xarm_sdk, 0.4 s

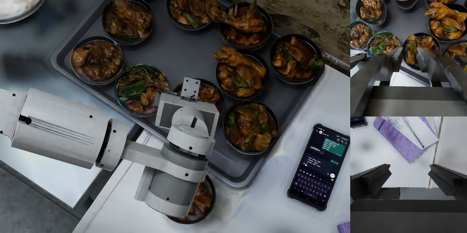R 406 -474 178, 3 1 -100, 0 -100 -1, 74. L 562 31 96, 41 28 -87, 38 -92 -12, 29. Camera 236 -162 1043, 29 19 -94, 55 -84 0
right.set_servo_cartesian([405.6, -473.7, 177.9, -179.3, -1.6, 0.2])
right.set_gripper_position(850)
left.set_servo_cartesian([561.9, 30.8, 95.5, -172.3, -28.8, 18.7])
left.set_gripper_position(338)

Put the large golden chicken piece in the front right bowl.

right.set_servo_cartesian([405.4, -473.7, 177.6, -179.4, -1.6, 0.2])
left.set_servo_cartesian([561.7, 30.8, 92.3, -172.2, -28.7, 18.6])
left.set_gripper_position(363)
